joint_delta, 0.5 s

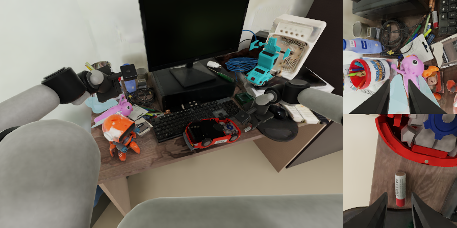R joints -34 48 -39 -82 -33 -14 -74, 528 -274 31, -3 4 -100, 87 49 -1, 30. L joints -6 75 -1 -140 5 41 -39, 549 246 220, 64 -20 -75, -77 -30 -57, 22. Torso joints 600. Base. Camera 63 61 586, 70 0 -71, -2 -100 -1

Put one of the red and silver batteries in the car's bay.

R507485500520484493510501 L500500500500500500500499
